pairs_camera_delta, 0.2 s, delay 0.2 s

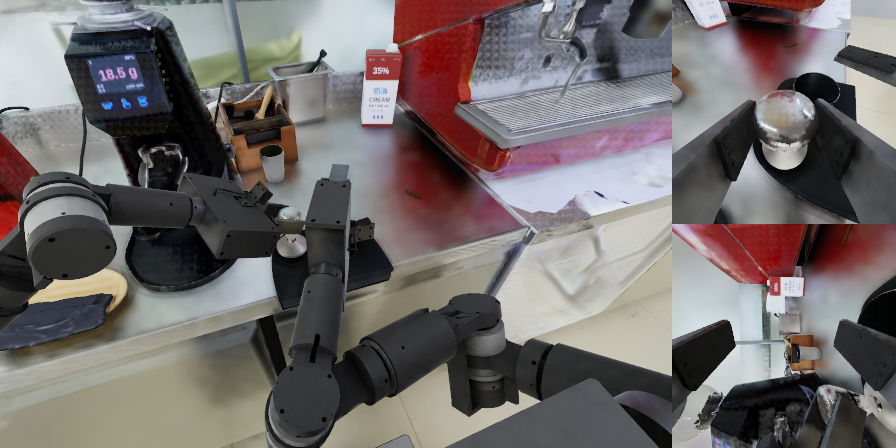R 6 -43 504, 11 -65 76, 0 76 65, 86. L -82 -9 552, 65 5 75, 62 54 -57, 42. Base. Head -20 44. Camera 468, 0 -72 -69

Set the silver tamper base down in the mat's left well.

R: position x=+0 y=+0 z=+0 | L: position x=+1 y=+5 z=+5 rotation rx=+0.1 ry=-0.1 rz=+0.0 grip=-13 | base forward=+0 left=+0 turn_left=+0.0
